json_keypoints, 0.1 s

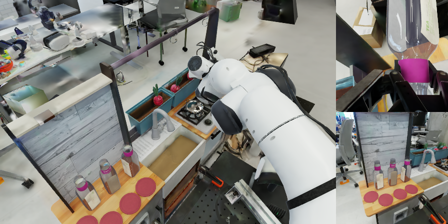R 633 -621 184, 7 -75 -66, -94 17 -29, 40. Camera 153 295 919, 48 -52 -71, -74 -68 0
{"arm": {"points": [624.1, -532.0, 263.8, 660.7, -626.5, 193.0, 604.5, -616.4, 175.6]}}

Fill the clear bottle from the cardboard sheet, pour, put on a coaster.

{"arm": {"points": [612.1, -541.4, 270.0, 634.7, -623.6, 185.0, 616.7, -618.2, 177.4]}}
